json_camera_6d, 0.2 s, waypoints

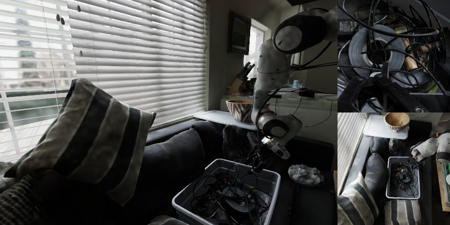R 424 301 884, -44 80 42, 21 -36 91, 71. Camera 392, -3 -98 -21
{"arm": {"position": [0.424, 0.301, 0.884], "rotation": [-0.876, -0.483, 0.007, 0.207, -0.364, 0.908], "gripper": 0.071}}

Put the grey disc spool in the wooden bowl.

{"arm": {"position": [0.428, 0.344, 0.886], "rotation": [-0.892, -0.452, -0.024, 0.167, -0.377, 0.911], "gripper": 0.070}}
